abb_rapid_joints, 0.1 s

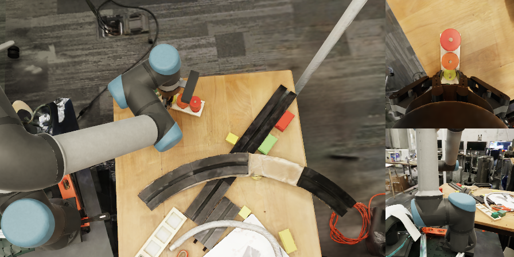R joints -159 -72 118 -136 -90 52, 420 306 32, 0 0 -100, -51 -86 0, 40. Camera 394 -101 1181, 6 25 -97, 98 -22 0
MoveAbsJ [-158.9,-71.9,118.4,-136.4,-89.9,52.0], vmax, fine, tool0;
g_MoveTo 40.5;

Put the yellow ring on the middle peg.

g_MoveTo 50.1;
